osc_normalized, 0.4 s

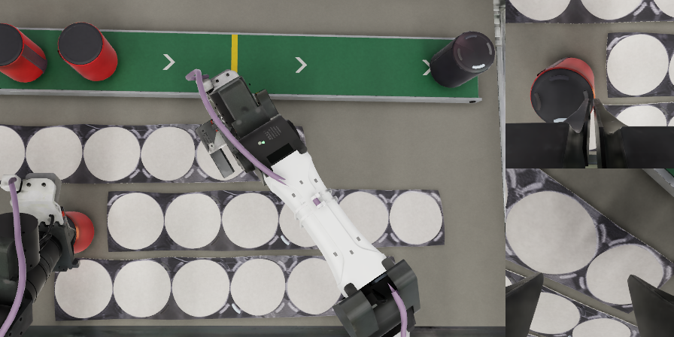R 428 -28 55, 27 17 -95, 53 -85 -1, 91. L 267 272 130, 53 1 -85, 2 -100 1, 5. Camera 303 -12 878, 10 -3 -99, 1 -100 3

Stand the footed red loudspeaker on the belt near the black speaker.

[-0.169, 0.266, 0.151, 0.097, -0.130, 0.048, -0.99, 0.035, 0.048, 0.115, -0.015, -0.072, -0.003, 0.90]
